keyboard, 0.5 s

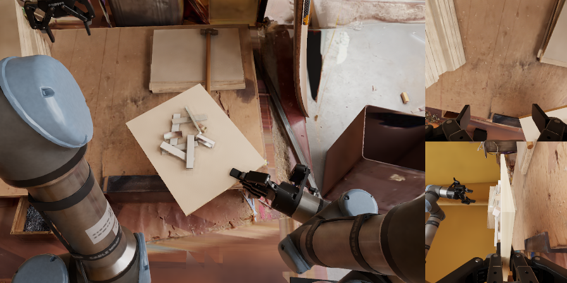R 66 783 323, -89 -3 45, -2 100 2, 12. L -356 616 631, 5 98 -20, 96 0 28, 87. Camera 909, 1 88 47, 100 -1 0

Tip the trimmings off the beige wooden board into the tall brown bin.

R> d127 s45 e14 x12
